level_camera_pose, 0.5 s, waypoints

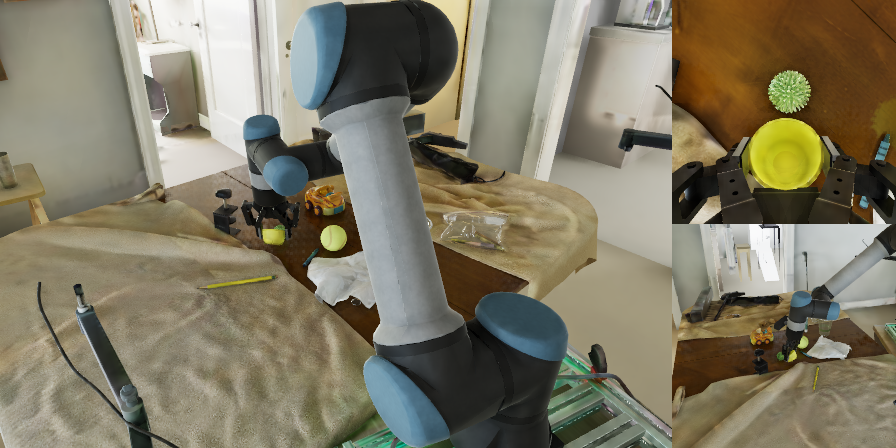R -150 605 1023, 1 98 18, 100 0 -8, 55. Camera 652, 0 49 87, 100 0 0
R462651506501598518600500492055

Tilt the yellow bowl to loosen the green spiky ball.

R462653504505566575600500492015
